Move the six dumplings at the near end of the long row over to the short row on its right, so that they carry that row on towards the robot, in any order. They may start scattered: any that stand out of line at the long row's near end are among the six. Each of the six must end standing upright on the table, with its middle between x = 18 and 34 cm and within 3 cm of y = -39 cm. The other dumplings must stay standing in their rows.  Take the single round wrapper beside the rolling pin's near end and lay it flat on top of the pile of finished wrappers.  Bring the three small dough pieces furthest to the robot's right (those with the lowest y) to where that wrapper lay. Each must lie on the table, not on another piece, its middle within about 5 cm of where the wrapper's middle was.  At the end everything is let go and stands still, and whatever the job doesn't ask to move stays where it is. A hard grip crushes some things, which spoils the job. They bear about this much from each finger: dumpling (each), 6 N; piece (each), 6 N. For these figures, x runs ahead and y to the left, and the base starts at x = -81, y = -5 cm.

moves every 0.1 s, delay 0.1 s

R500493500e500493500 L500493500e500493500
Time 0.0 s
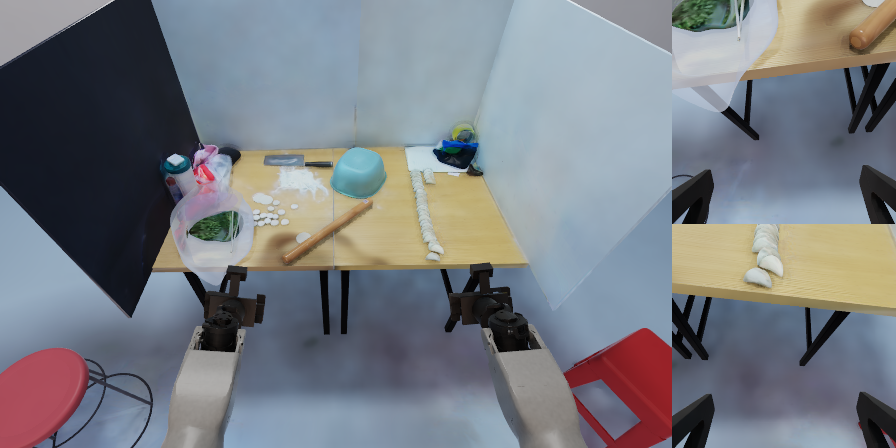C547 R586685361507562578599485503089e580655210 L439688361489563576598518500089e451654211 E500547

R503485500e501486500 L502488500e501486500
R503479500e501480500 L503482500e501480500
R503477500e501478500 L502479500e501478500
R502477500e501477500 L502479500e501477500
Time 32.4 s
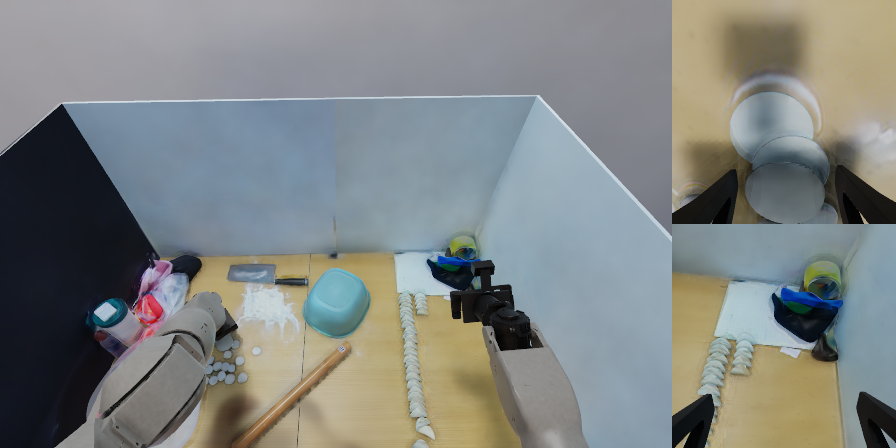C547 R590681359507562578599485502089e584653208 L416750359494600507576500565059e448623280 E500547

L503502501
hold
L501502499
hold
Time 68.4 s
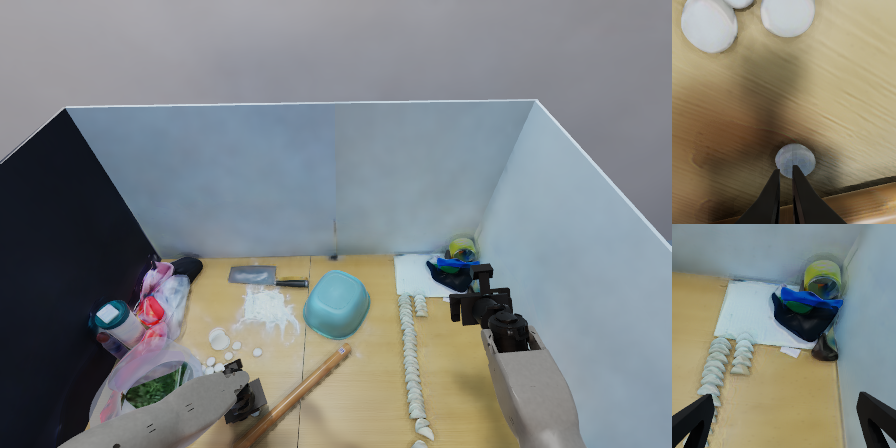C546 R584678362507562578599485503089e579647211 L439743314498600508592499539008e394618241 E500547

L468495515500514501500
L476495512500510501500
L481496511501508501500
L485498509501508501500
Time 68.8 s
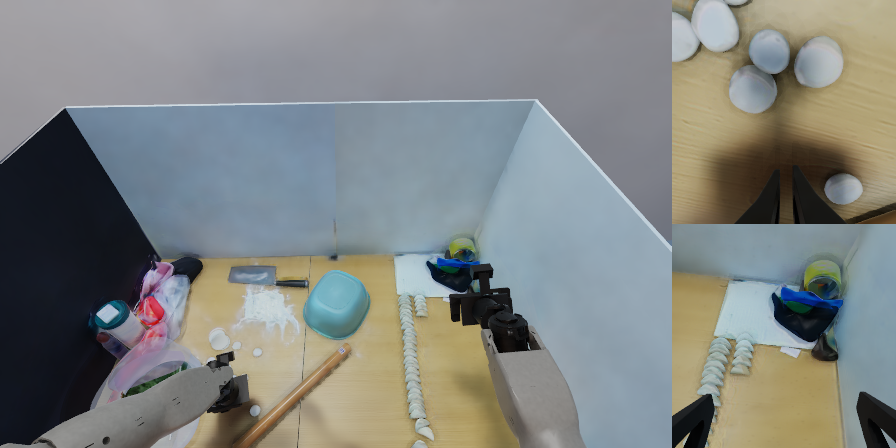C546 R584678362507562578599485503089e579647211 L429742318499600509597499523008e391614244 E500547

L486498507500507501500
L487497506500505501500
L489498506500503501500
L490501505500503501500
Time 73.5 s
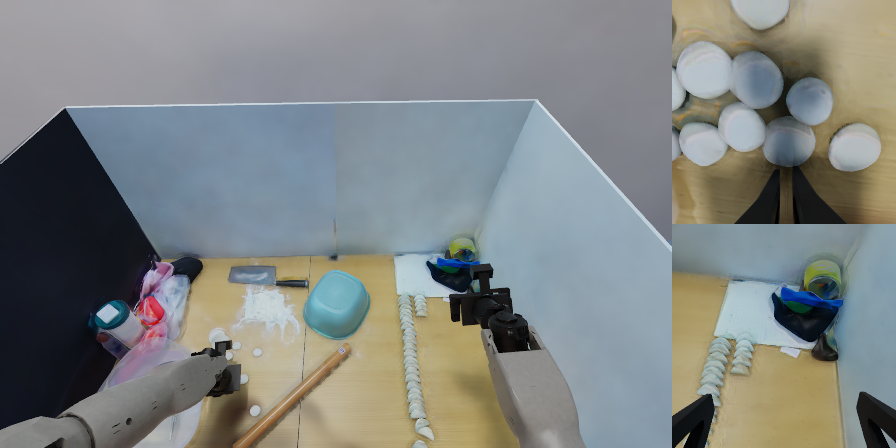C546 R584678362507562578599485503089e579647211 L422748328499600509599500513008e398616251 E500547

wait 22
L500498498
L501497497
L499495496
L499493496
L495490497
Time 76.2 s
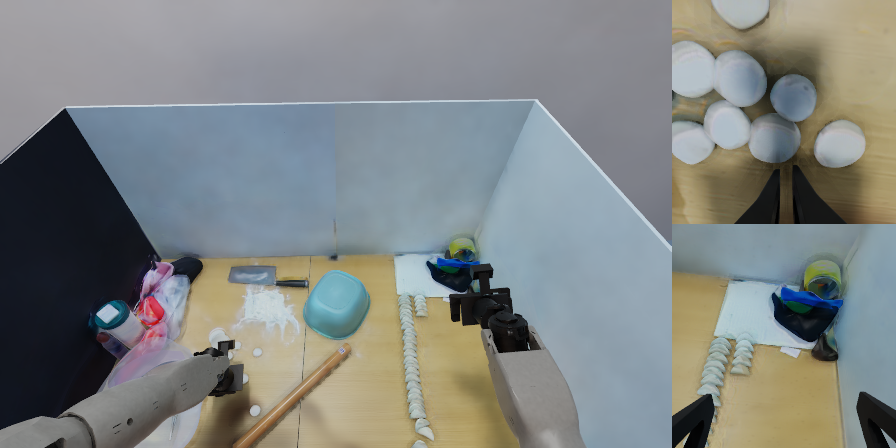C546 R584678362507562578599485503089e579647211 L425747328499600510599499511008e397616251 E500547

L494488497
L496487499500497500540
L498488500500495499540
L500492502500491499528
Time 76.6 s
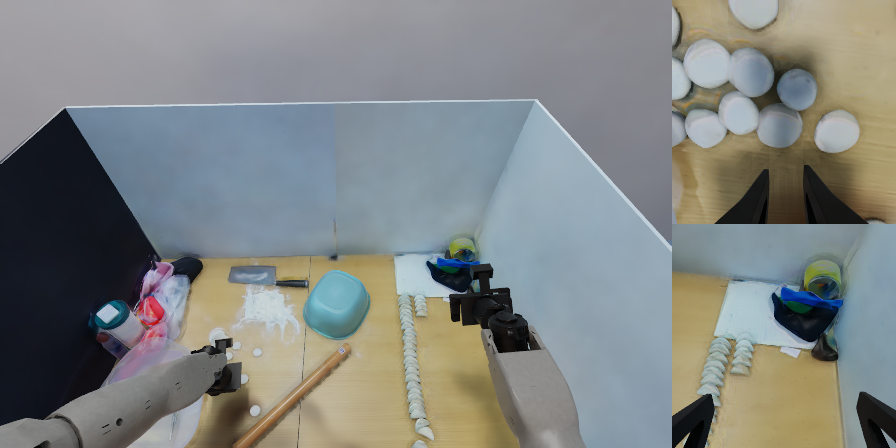C546 R584678362507562578599485503089e579647211 L424743328499600510599499514040e395614250 E500547

L502496502500487500509
L505499502499484500500
L508501502499482500500
L513502502500481499500
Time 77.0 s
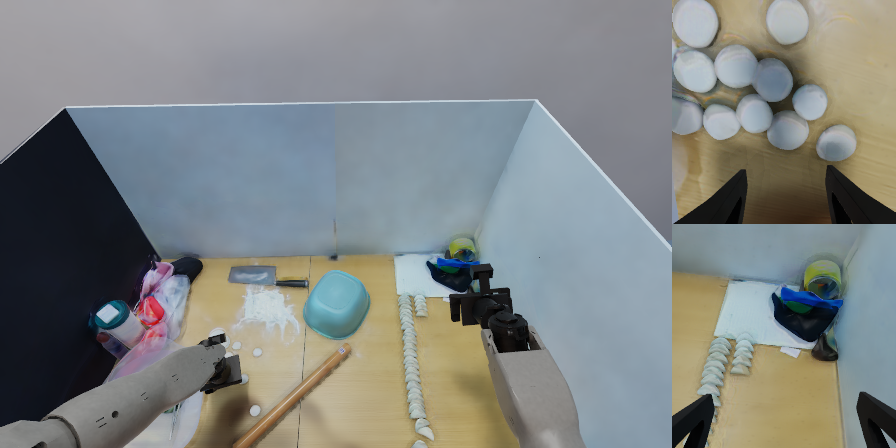C546 R584678362507562578599485503089e579647211 L424741330497600509593500536047e396616249 E500547

L512502501500481499500
L508502499499481500500
L506502500499481500500
L509501501500481499500
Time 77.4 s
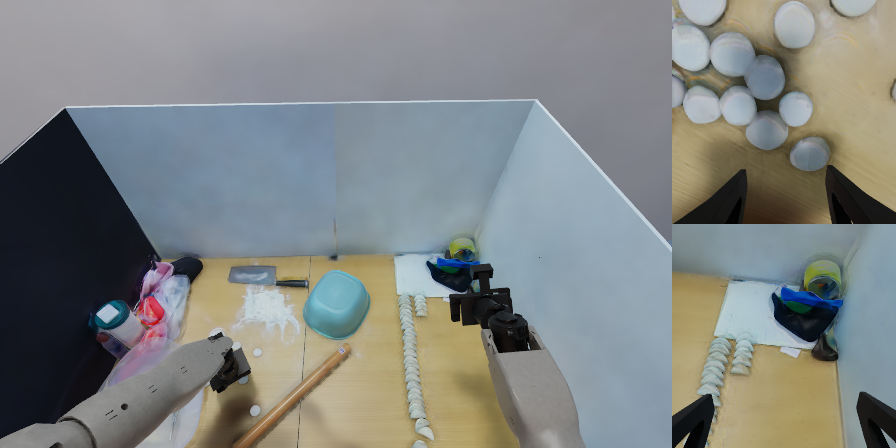C546 R584678362507562578599485503089e579647211 L427741332495600508580499559047e400619249 E500547

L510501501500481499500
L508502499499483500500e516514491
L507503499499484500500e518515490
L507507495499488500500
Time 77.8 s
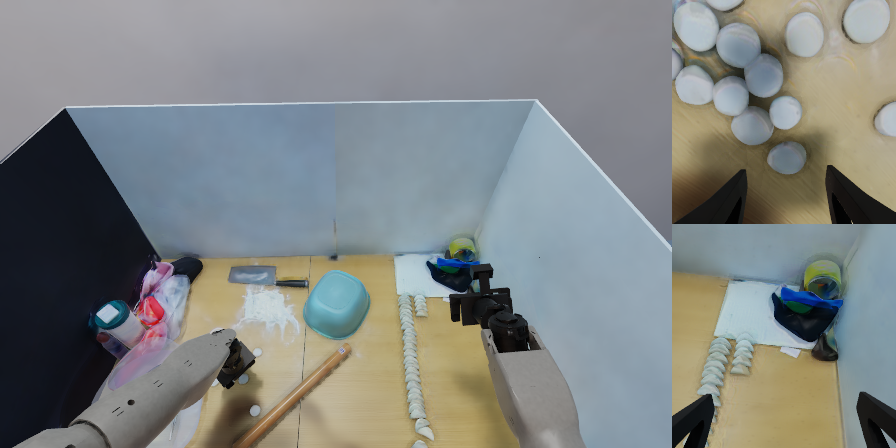C546 R584678362507562578599485503089e579647211 L429740337494599508563498578047e404623248 E500547

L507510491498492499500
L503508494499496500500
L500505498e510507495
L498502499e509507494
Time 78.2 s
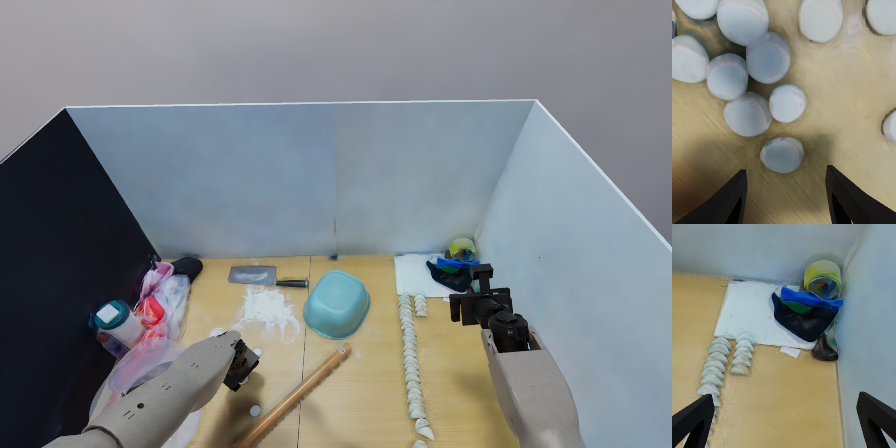C546 R584678362507562578599485503089e579647211 L431743335493600506558499582047e408626246 E500547

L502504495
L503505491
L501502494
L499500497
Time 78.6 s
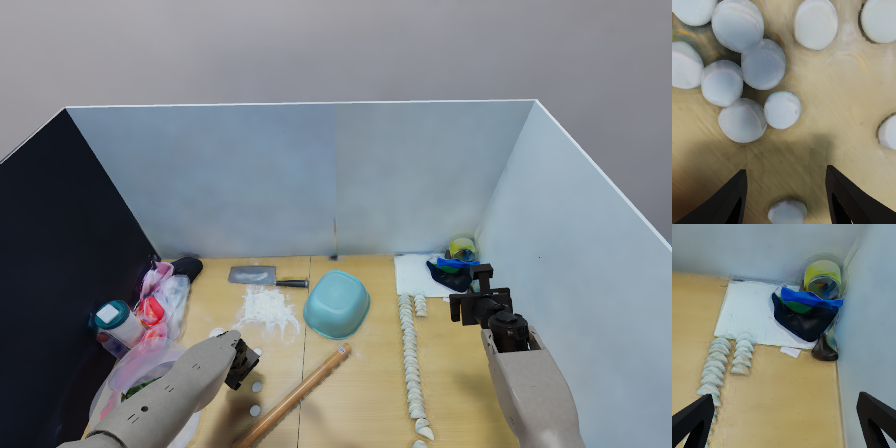C546 R584678362507562578599485503089e579647211 L431744335493600507557498582047e410628245 E500547

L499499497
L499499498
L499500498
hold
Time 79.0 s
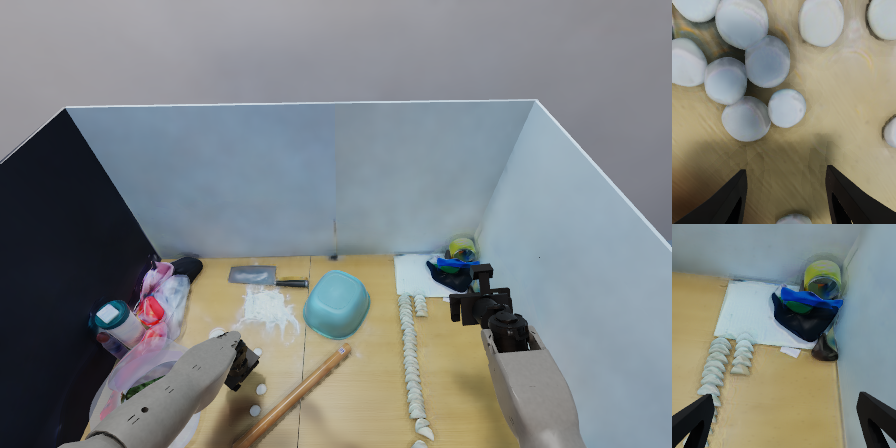C546 R584678362507562578599485503089e579647211 L431744334493600506557499582047e410628245 E500547

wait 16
L500498500
hold
hold
L501499499
L506498498500504500500
L510499495499507500500
L516498493499512500500
L517497493500513500500
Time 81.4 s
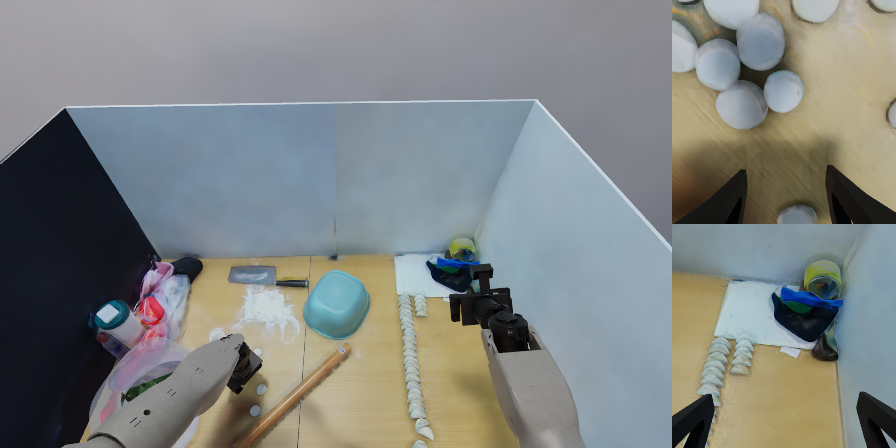C546 R584678362507562578599485503089e579647211 L435745331494600505564500577048e410628244 E500547

L512496496501509500500e499499496
L509497498501507500500
L508498496500507500500
L511498495500508499500
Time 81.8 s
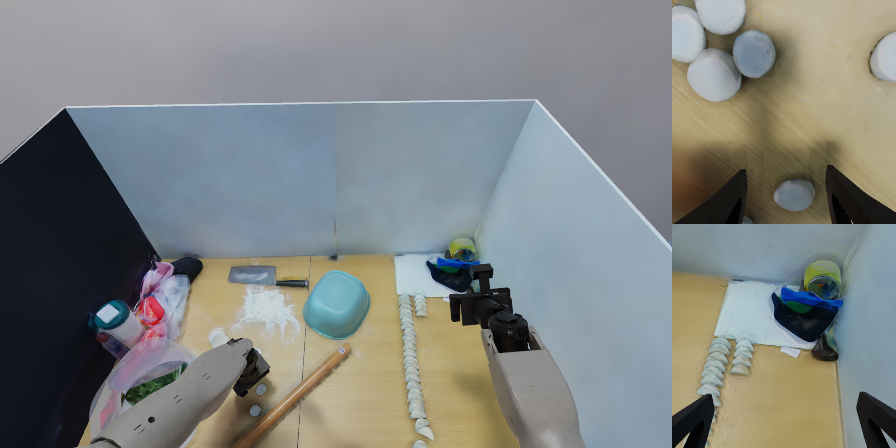C546 R584678362507562578599485503089e579647211 L439744330494600507572500569047e410628243 E500547

L510497497500507499500
L503497500500504500500
L502498500500503501500
L503497499500504501500
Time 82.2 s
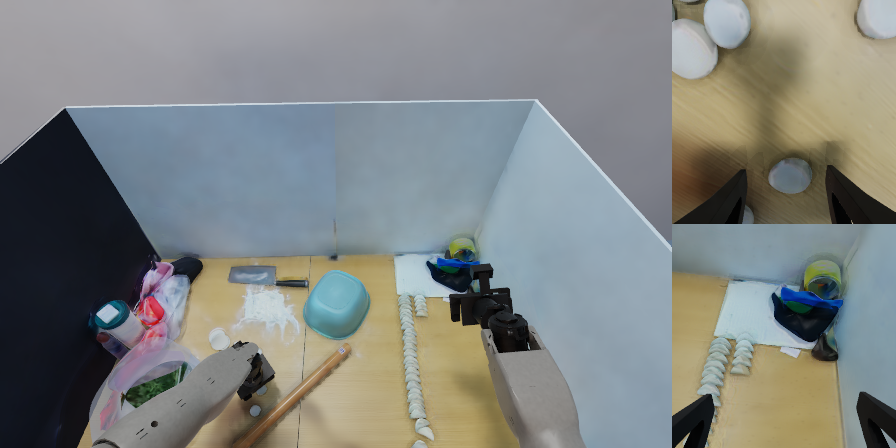C546 R584678362507562578599485503089e579647211 L443745328495600506578500563047e409628243 E500547

L506497498500505500500e494493505
L505497500501504500500e494493506
L500495505
L498494507502501500500
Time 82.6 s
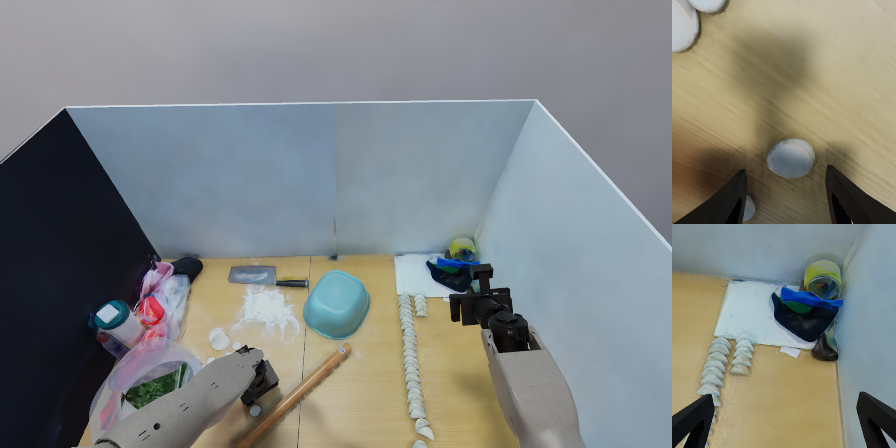C546 R584678362507562578599485503089e579647211 L445746325495600505581501559048e409627244 E500547

L499495505
L499496504
L499496504
L499496503
L499497503
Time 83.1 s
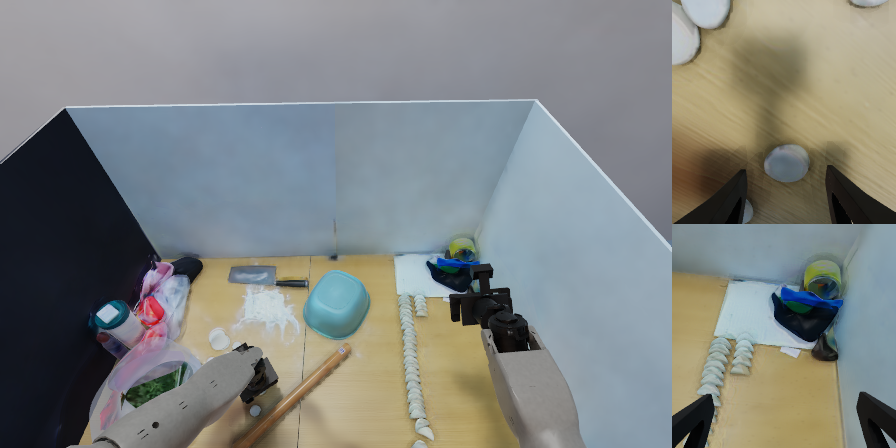C546 R584678362507562578599485503089e579647211 L445745326495600507581500558048e408627244 E500547

L499498502
L499498501
hold
hold
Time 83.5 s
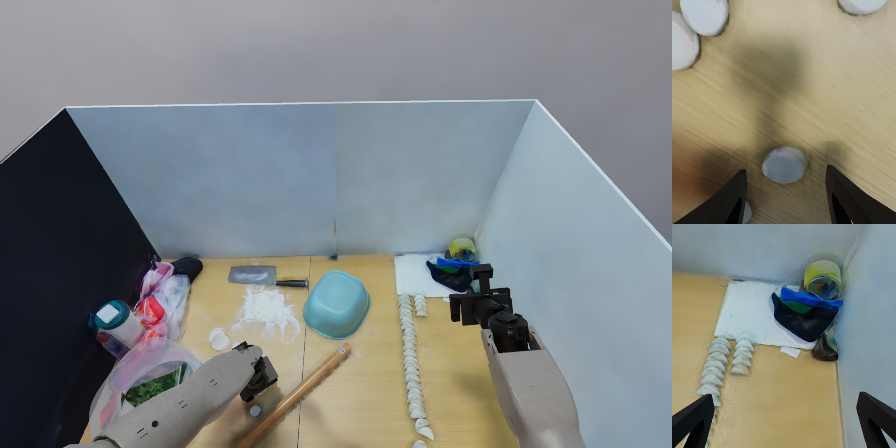C546 R584678362507562578599485503089e579647211 L445744327495600507581499558048e408627244 E500547

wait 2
L501501499
L501504498
L502506498
L501507497
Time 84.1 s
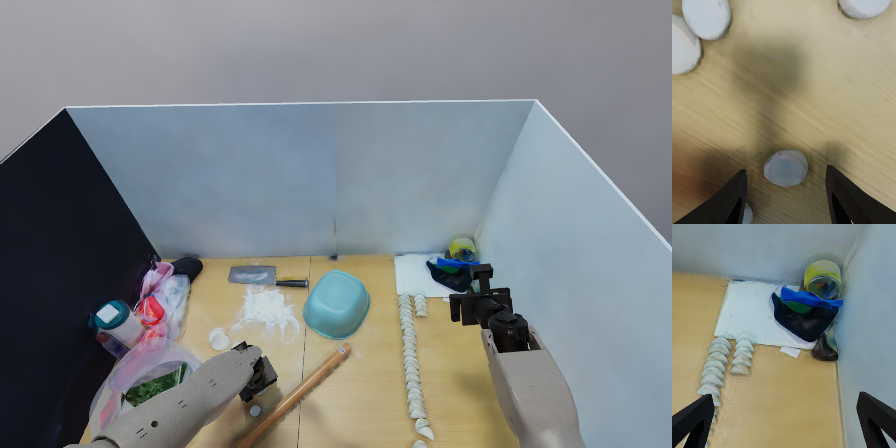C546 R584678362507562578599485503089e579647211 L444745327495600508581499558048e408627244 E500547

L504506497
L506504498
L505503498
L504502498e501497506
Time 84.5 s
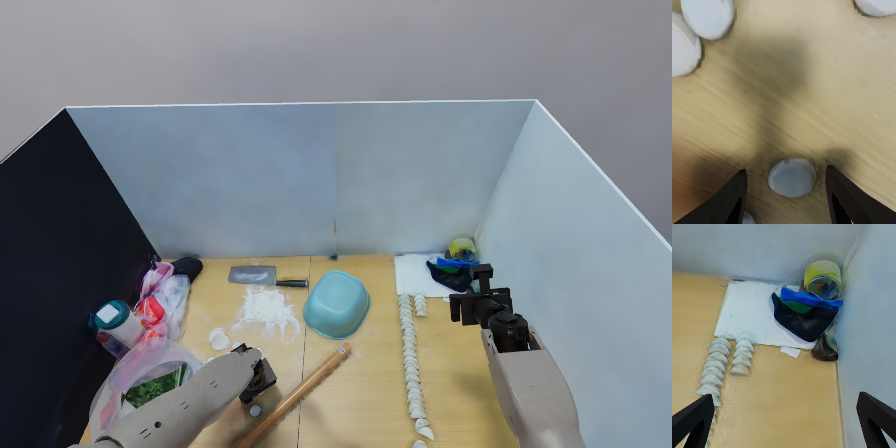C546 R584678362507562578599485503089e579647211 L444747327495600508581499558048e409627245 E500547

L503502499e501497506
L502500502
L500500502
hold
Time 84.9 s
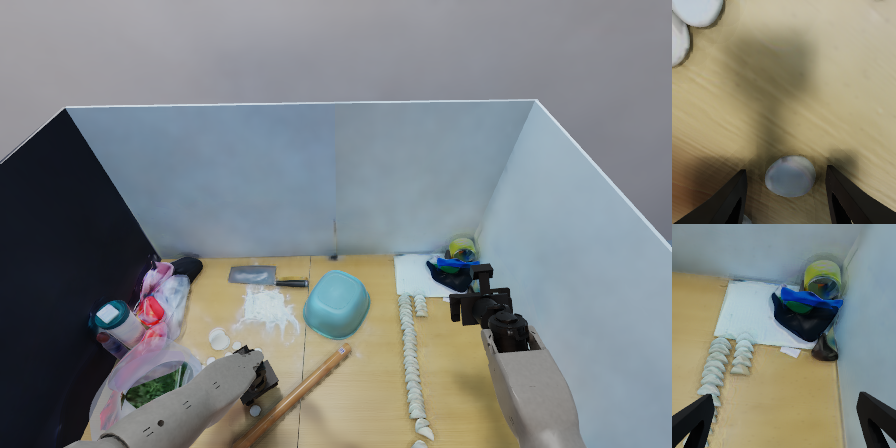C546 R584678362507562578599485503089e579647211 L445748326495600507582500557048e409627246 E500547

L501500500
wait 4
L501500500500500501479
L501500500500500501479
L501500501500500500488
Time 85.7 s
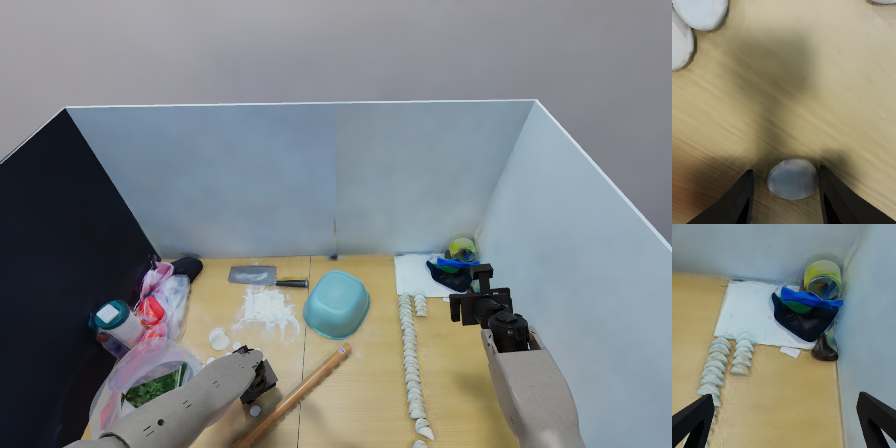C546 R584678362507562578599485503089e579647211 L445748326495600507582500558027e409627246 E500547

L501499499
L501498499
L501498499
L501497499
L501496499
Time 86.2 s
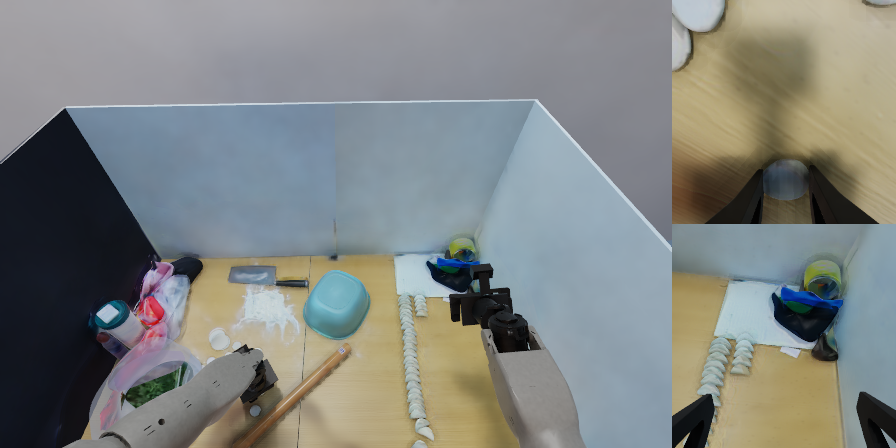C546 R584678362507562578599485503089e579647211 L444748327495600507582500558027e409627246 E500547

L501492500
L500489500
L498487500
L496486500
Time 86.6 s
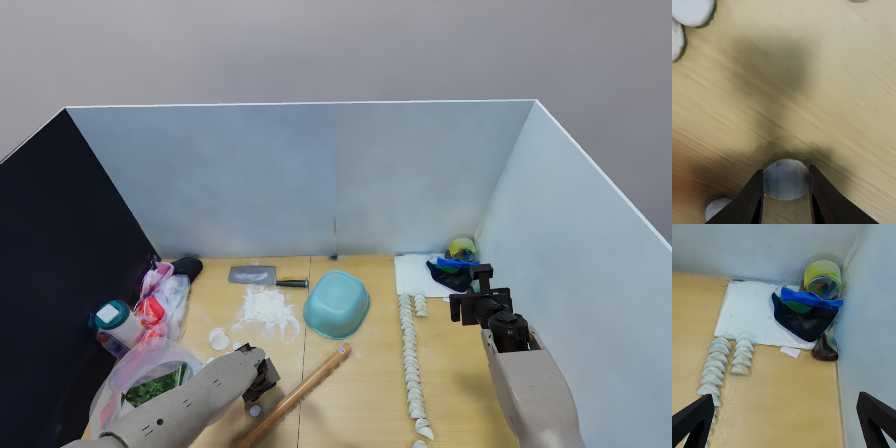C546 R584678362507562578599485503089e579647211 L446746327495600507582500557027e408627246 E500547

L497489499
L498493498
L498497498
L499498498
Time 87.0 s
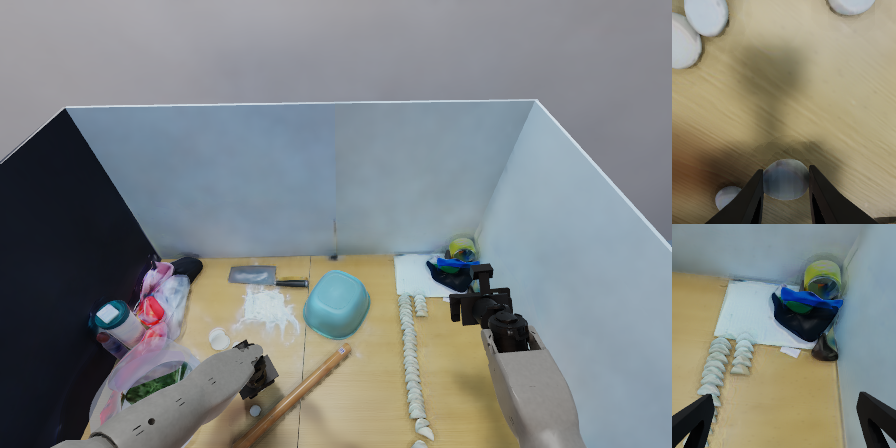C546 R584678362507562578599485503089e579647211 L445742327495600508582500557027e406625245 E500547

L499498498
L499498498
L498499498
L498499498
L498499498
L499499499
hold
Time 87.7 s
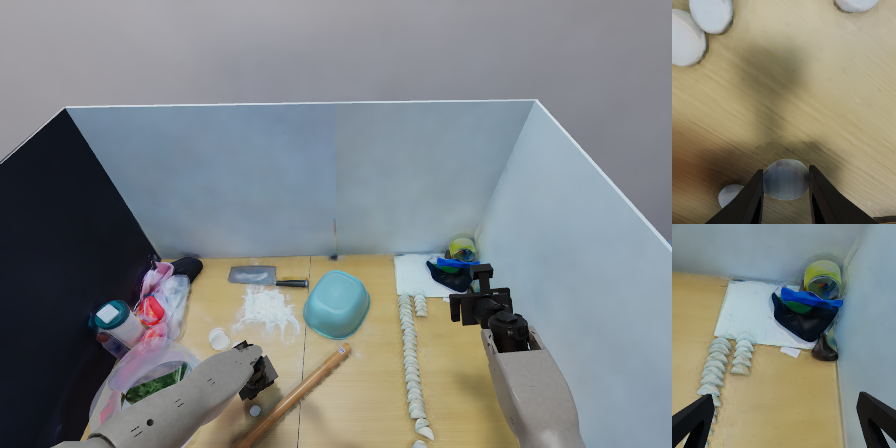C546 R584678362507562578599485503089e579647211 L445742327495600507582500557027e406625245 E500547

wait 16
L501498499
L503498498
L509499491
L514500486
L516502483
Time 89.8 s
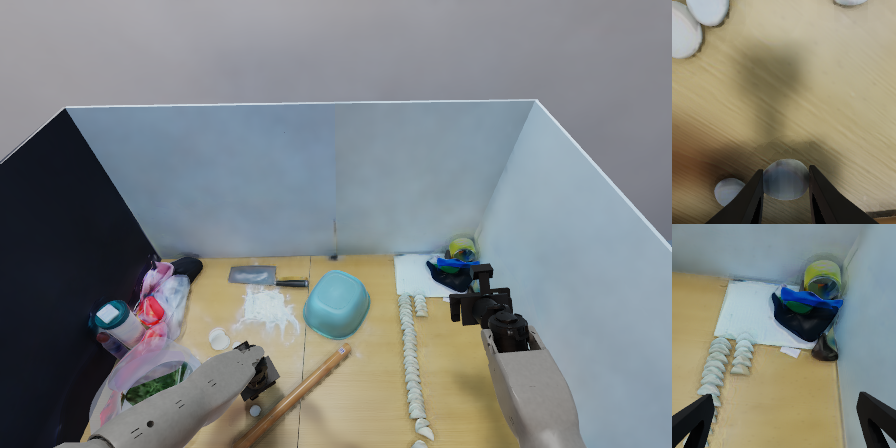C546 R584678362507562578599485503089e579647211 L447742326495600508582500558027e406625244 E500547

L513504484
L511504487
L507503491
L507504495
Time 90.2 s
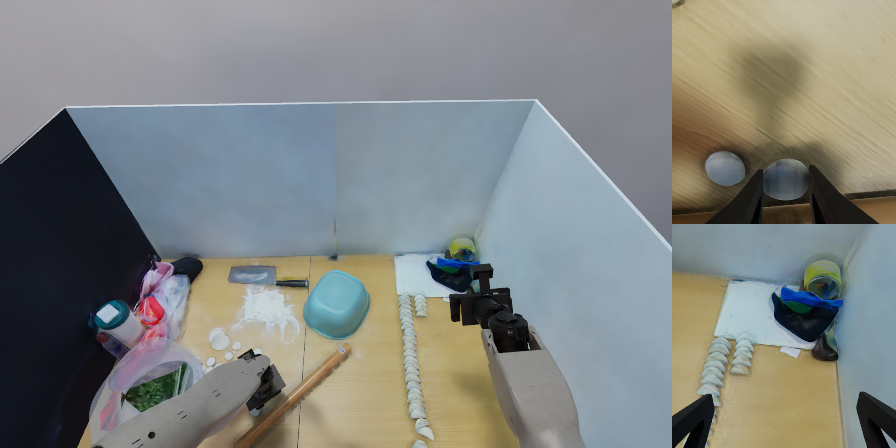C546 R584678362507562578599485503089e579647211 L451743321495600507581500558027e406626242 E500547

L506505496e501498504
L506506496e502498505
L503506498
L500504505
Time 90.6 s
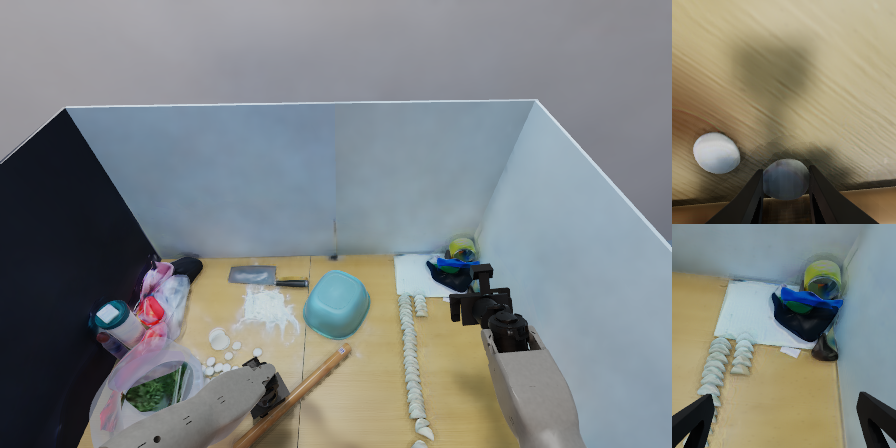C546 R584678362507562578599485503089e579647211 L453746317495600506582501557027e407627242 E500547

L500502505
L501500503
L502499502
L502500502
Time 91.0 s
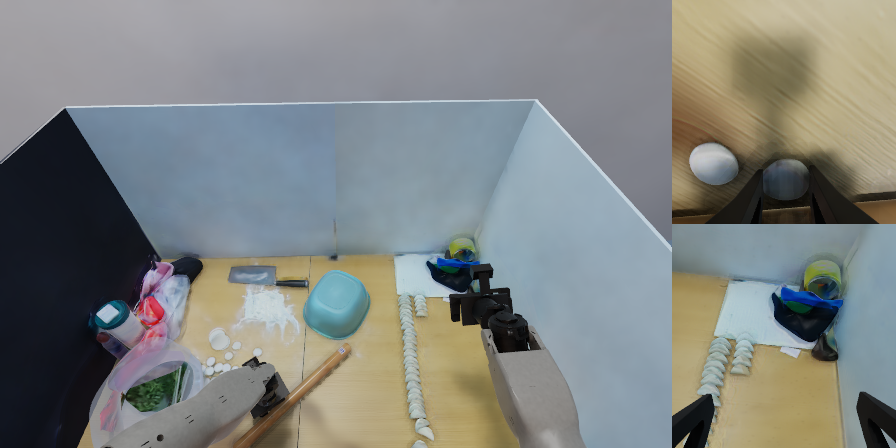C546 R584678362507562578599485503089e579647211 L453747318495600506581501558027e408627243 E500547

L502500502
L502500502
L501499502501500500510
L500499502501500500510
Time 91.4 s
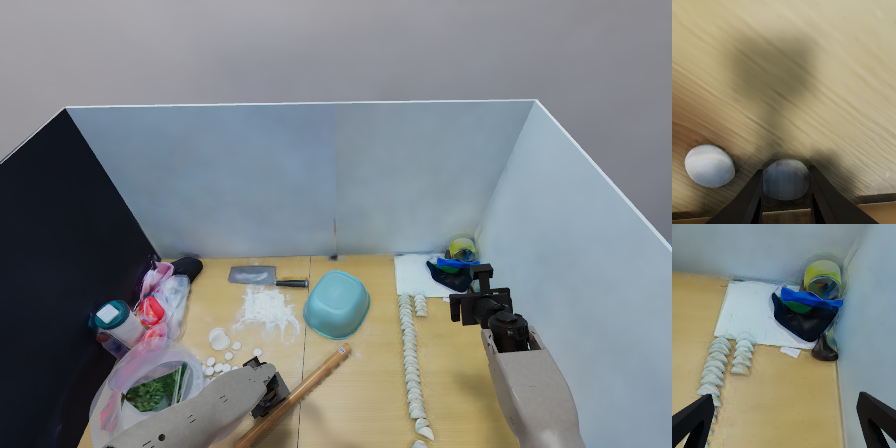C546 R584678362507562578599485503089e579647211 L453748318495600507581500558029e408627243 E500547

L501499501500500500507
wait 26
L499498500
L499497500
L498495500
L497492500
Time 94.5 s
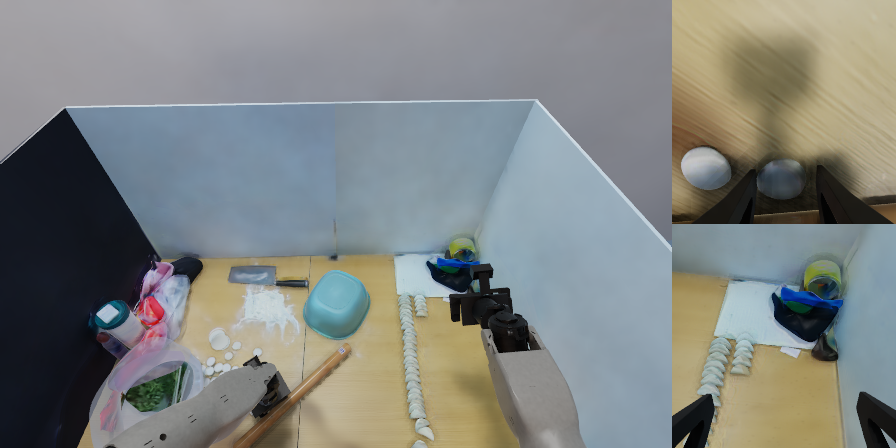C546 R584678362507562578599485503089e579647211 L453748318495600507581500558036e408627243 E500547

L498489500
L495487501
L492487507500500500500
L491488512
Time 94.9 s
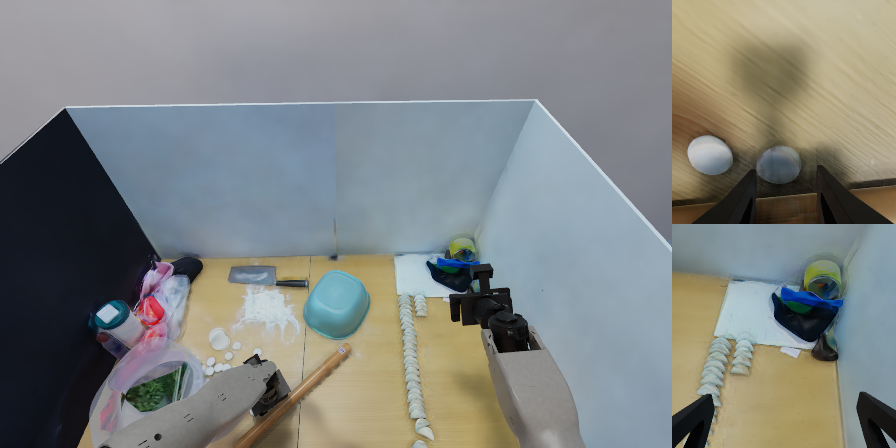C546 R584678362507562578599485503089e579647211 L454745319495600507582500557036e407626243 E500547

L487490524501502500512
L484493534501502500512
L485496529501501501508
L487496530501501501500
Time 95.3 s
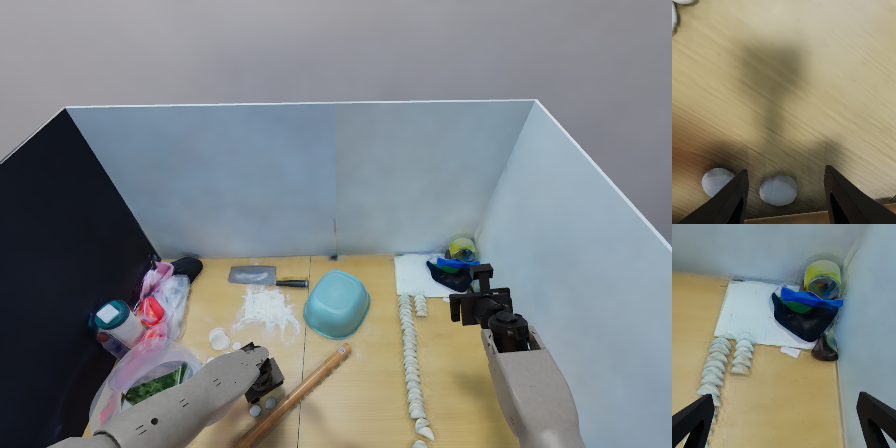C546 R584678362507562578599485503089e579647211 L448742327495600507583500556046e407625247 E500547

L492497532501503499500
L490499535500503499500
L492497525
L492496523
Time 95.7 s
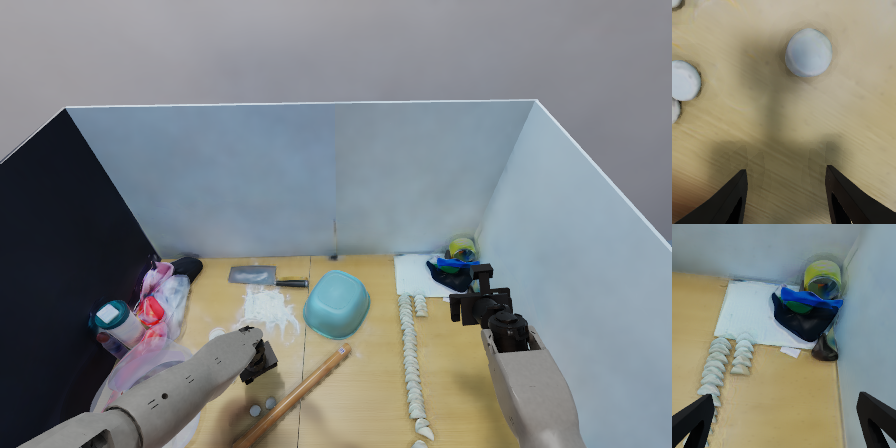C546 R584678362507562578599485503089e579647211 L443742339496600507585500553047e410624254 E500547

L493498521501502500500
L492501520
L493499518
L496497514
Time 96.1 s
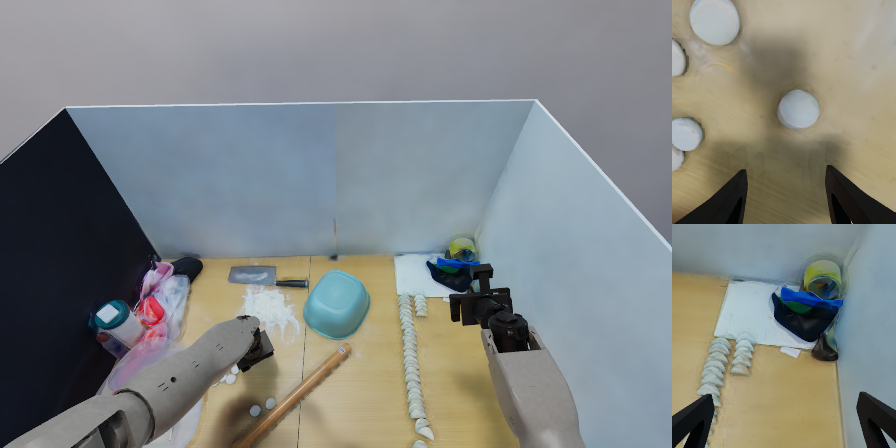C546 R584678362507562578599485503089e579647211 L440742347496600508586499552047e414623260 E500547

L498499511500501500500
L498502508
L497502508
L498501508
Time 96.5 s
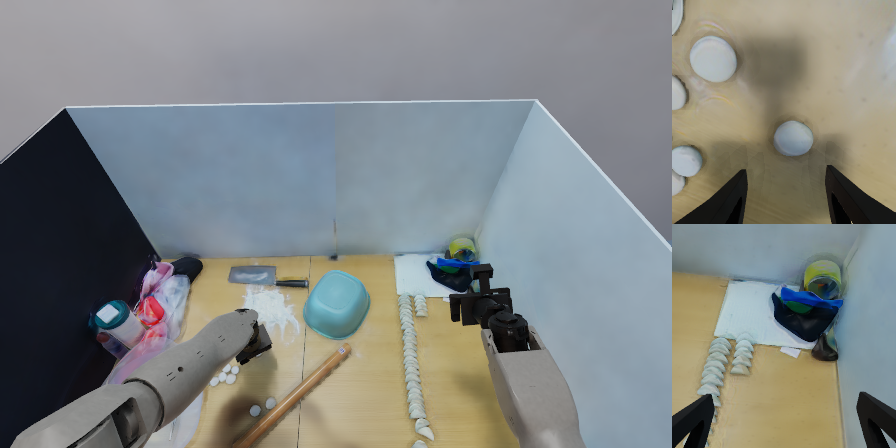C546 R584678362507562578599485503089e579647211 L438742350496600508586500551047e417623263 E500547

L498500507501501500500
L499502505
L500504502
L500503501
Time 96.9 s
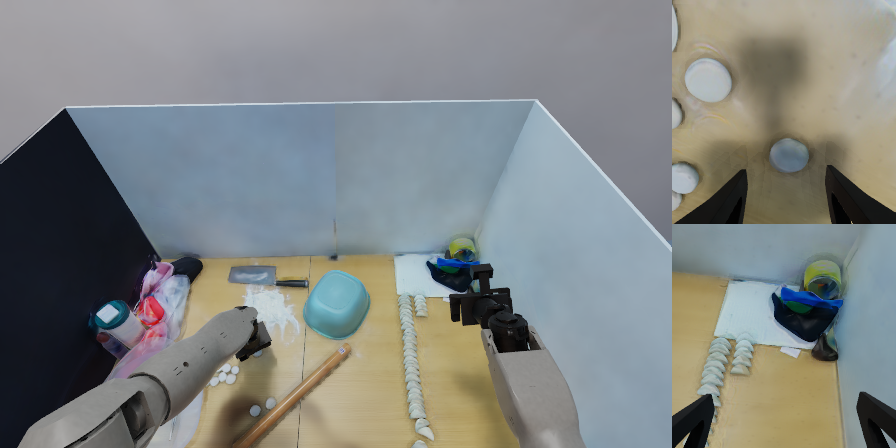C546 R584678362507562578599485503089e579647211 L437743353496600509586499551047e419623264 E500547

L502501500
hold
hold
hold
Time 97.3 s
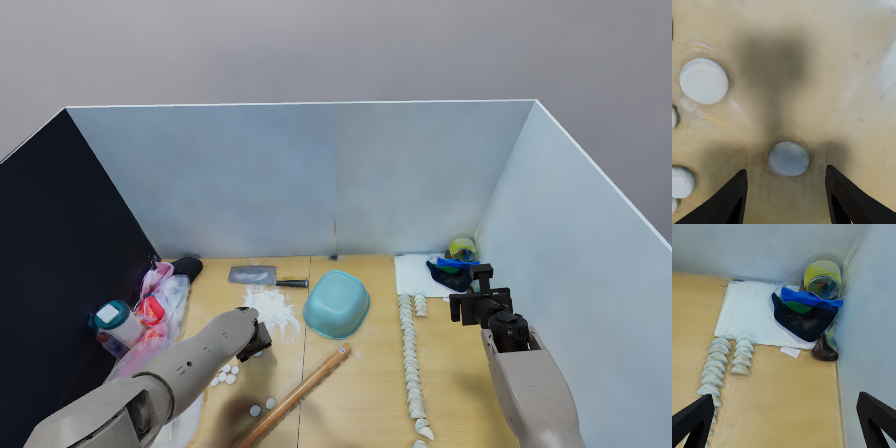C546 R584678362507562578599485503089e579647211 L438744353496600508586499551047e421623265 E500547

hold
L500500500
L500502501
L501504501499500500500
L502505501
L503504502
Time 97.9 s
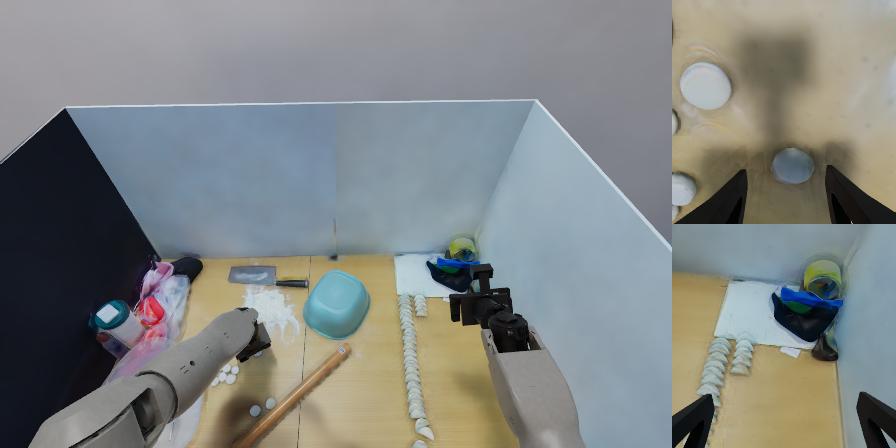C546 R584678362507562578599485503089e579647211 L437746353496600508586500551047e422623266 E500547

L502504501
L501503500
L500502500
L501501500
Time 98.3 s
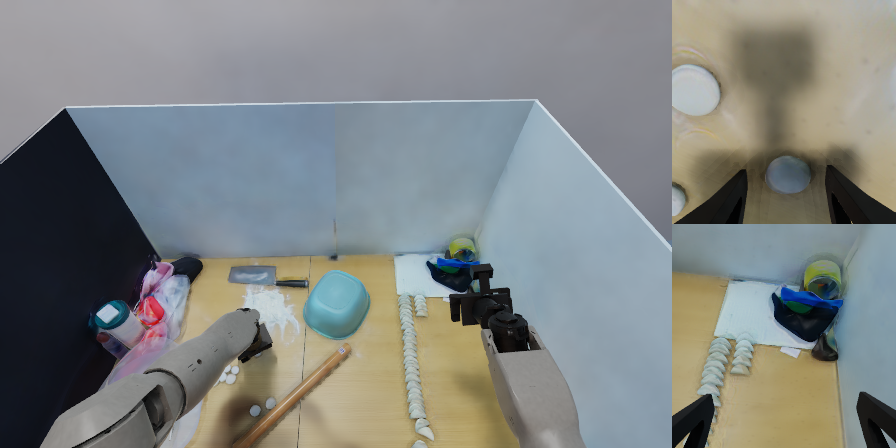C546 R584678362507562578599485503089e579647211 L438748353496600508586499551047e425624267 E500547

L501501500
hold
L501501500
hold
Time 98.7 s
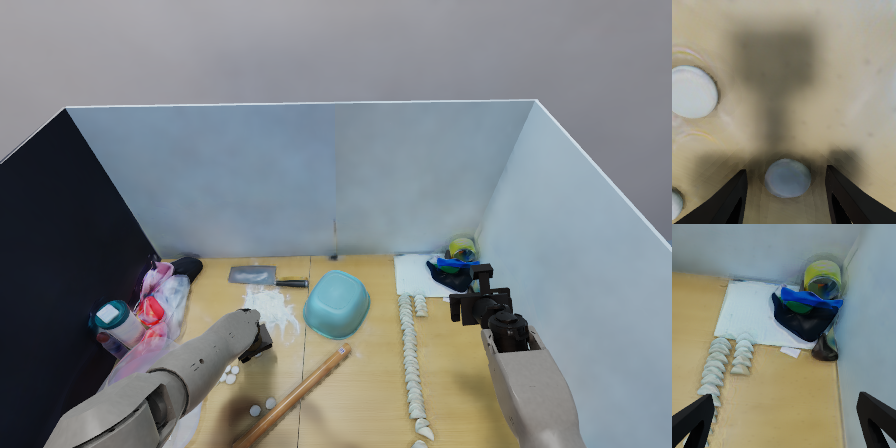C546 R584678362507562578599485503089e579647211 L438748353496600507586500550047e426624267 E500547

L501501499
hold
hold
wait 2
L501500500500500500478
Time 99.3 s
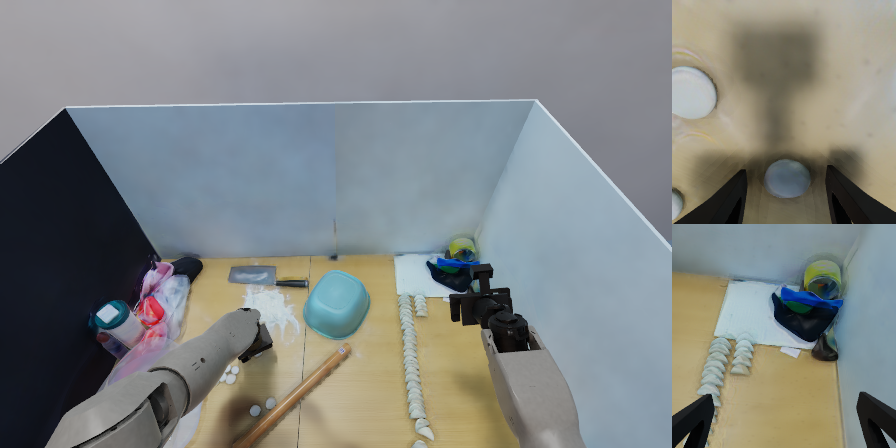C546 R584678362507562578599485503089e579647211 L438748353496600507586500550048e427624268 E500547

L501500500500500500478
L501500500500500500487
L503500500
L503500500
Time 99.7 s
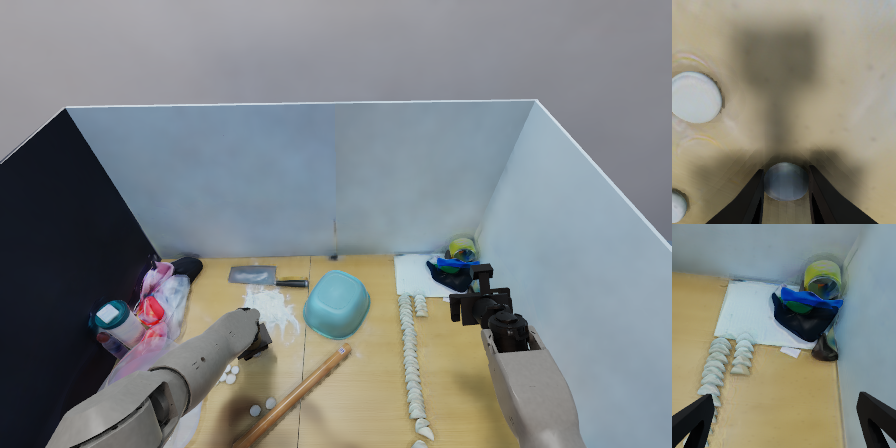C546 R584678362507562578599485503089e579647211 L437748354495600507586500550026e427624268 E500547

L503500500
L502498500
L502497500
L500493499
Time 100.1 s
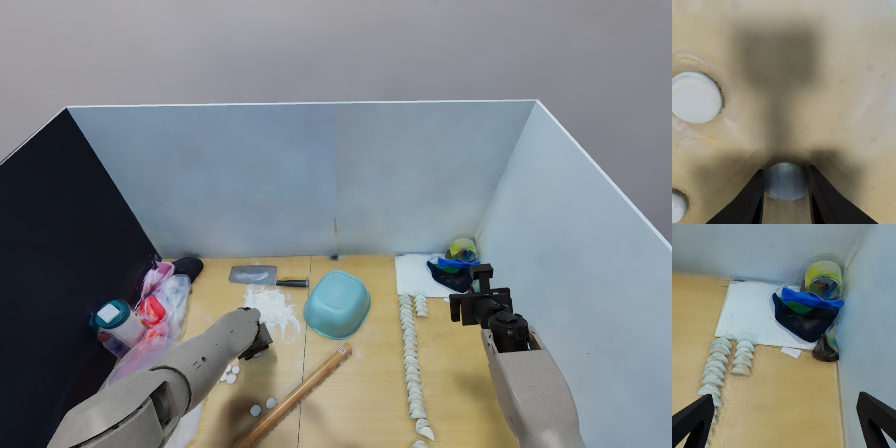C546 R584678362507562578599485503089e579647211 L438748354496600507586500550026e427624268 E500547

L498490498
L495488497
L491486498
L489489498
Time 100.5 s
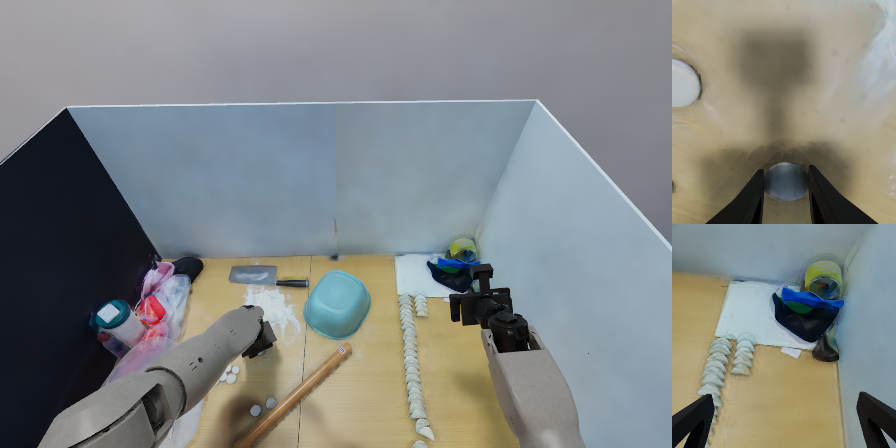C546 R584678362507562578599485503089e579647211 L440744354496600508587499549026e424623267 E500547

L493493498
L495497497
L497498497
L496499497
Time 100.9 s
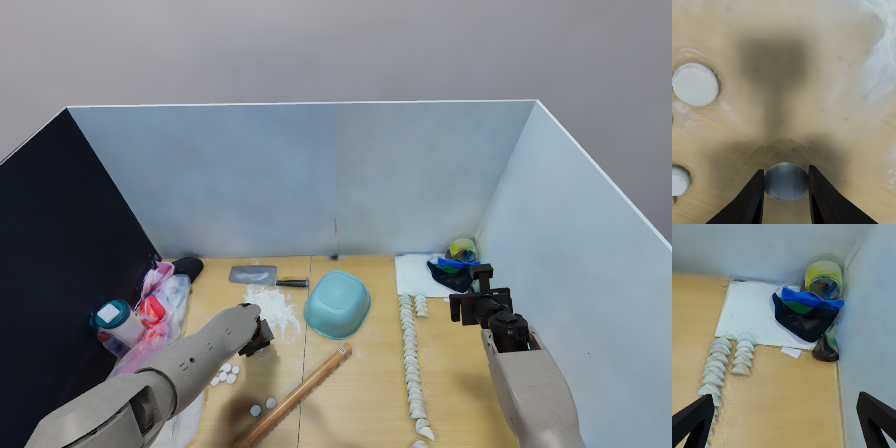C546 R584678362507562578599485503089e579647211 L440743354497600508587499549026e421623266 E500547

L495498498
L495498498
L496498499
L497499499
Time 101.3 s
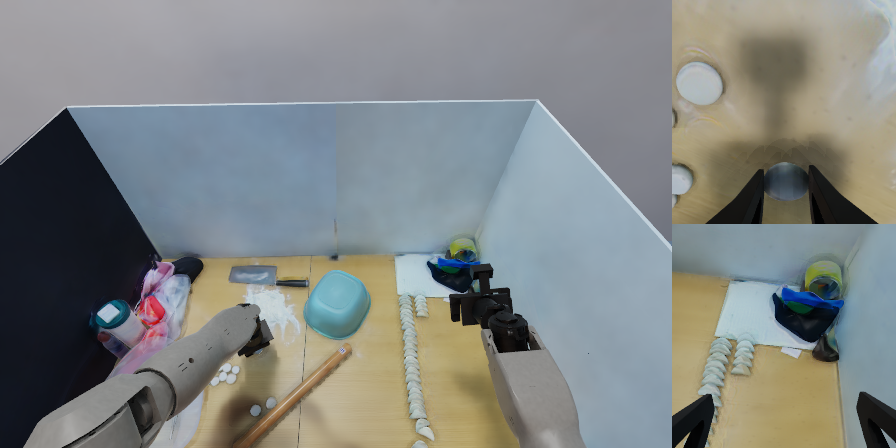C546 R584678362507562578599485503089e579647211 L439743354496600508587500550026e421623266 E500547

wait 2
L500499498
L501499496
L502499486500499500500
L503499478
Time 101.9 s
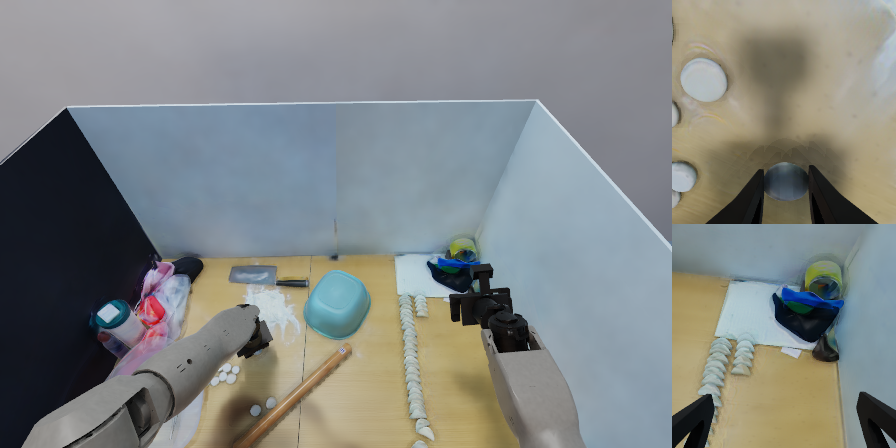C546 R584678362507562578599485503089e579647211 L439743353496600507587500550026e419623264 E500547

L504500467500498500500
L502501461500497501500
L503501465
L503501466500498500500
